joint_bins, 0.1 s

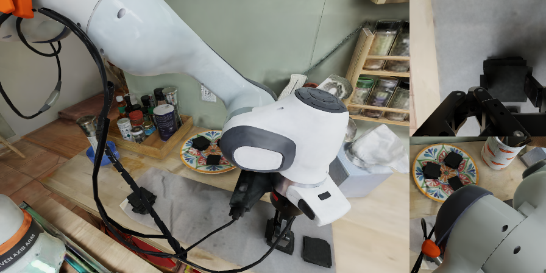R joints -33 31 -28 -109 23 134 9, 328 -532 53, 0 3 -100, 99 11 1, 49. Camera 34 -536 524, 68 44 -58, 49 -87 -7

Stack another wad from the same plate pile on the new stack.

128 129 128 128 129 130 128 98
